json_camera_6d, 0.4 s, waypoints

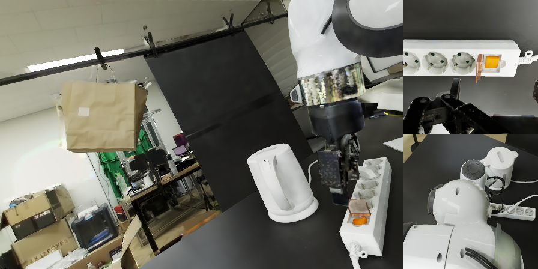R 264 103 359, 28 95 16, -69 31 -65, 89. Camera 301, -41 -91 -1
{"arm": {"position": [0.264, 0.103, 0.359], "rotation": [0.665, -0.069, -0.744, -0.693, 0.315, -0.649], "gripper": 0.089}}

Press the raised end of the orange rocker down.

{"arm": {"position": [0.264, 0.104, 0.359], "rotation": [0.666, -0.073, -0.743, -0.691, 0.314, -0.651], "gripper": 0.089}}
